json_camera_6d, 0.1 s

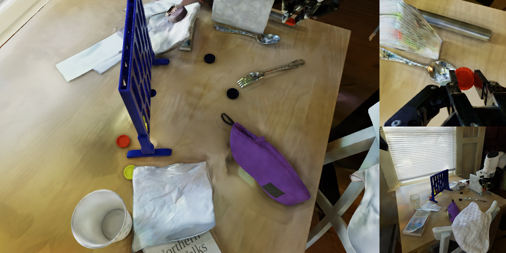R 263 -279 635, -12 11 99, 98 15 11, 29. Camera 531, 0 -45 -89
{"arm": {"position": [0.263, -0.279, 0.635], "rotation": [0.140, -0.982, 0.123, 0.982, 0.153, 0.106], "gripper": 0.029}}

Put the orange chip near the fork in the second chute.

{"arm": {"position": [0.227, -0.268, 0.583], "rotation": [0.324, -0.909, 0.262, 0.929, 0.358, 0.095], "gripper": 0.000}}
